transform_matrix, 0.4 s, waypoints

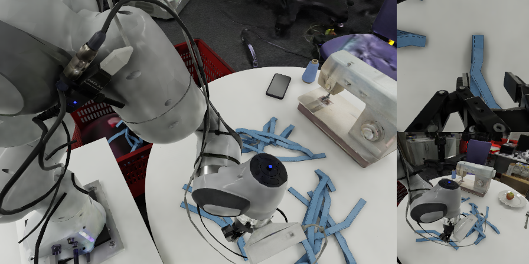R 378 -265 86, 0 1 -100, -99 10 0, 50. Camera 144 -432 843, 31 55 -77, 87 -49 0
matrix: -0.100 -0.995 -0.002 0.378 -0.995 0.100 0.010 -0.265 -0.009 0.003 -1.000 0.086; gripper: 0.050

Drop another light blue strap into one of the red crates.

matrix: -0.112 -0.994 -0.001 0.381 -0.994 0.112 0.006 -0.266 -0.005 0.002 -1.000 0.012
